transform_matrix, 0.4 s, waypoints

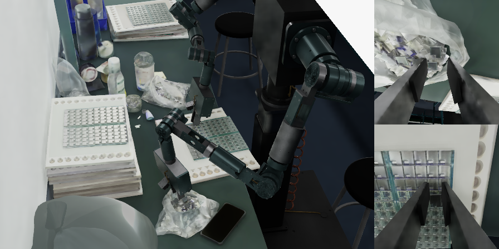R 304 -73 51, 20 3 -98, 13 -99 0, 16. L 424 311 60, -15 -7 -99, 38 -93 1, 27. Camera 579 1542 1306, -12 -78 -61, -99 15 0
right matrix: 0.971 0.127 0.202 0.304 0.124 -0.992 0.030 -0.073 0.204 -0.004 -0.979 0.051; gripper: 0.016
left matrix: 0.913 0.378 -0.154 0.424 0.371 -0.926 -0.071 0.311 -0.170 0.007 -0.985 0.060; gripper: 0.027

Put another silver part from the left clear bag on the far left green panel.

right matrix: 0.972 0.123 0.202 0.303 0.121 -0.992 0.022 -0.072 0.203 0.003 -0.979 0.042; gripper: 0.011
left matrix: 0.914 0.375 -0.157 0.425 0.369 -0.927 -0.069 0.314 -0.171 0.005 -0.985 0.052
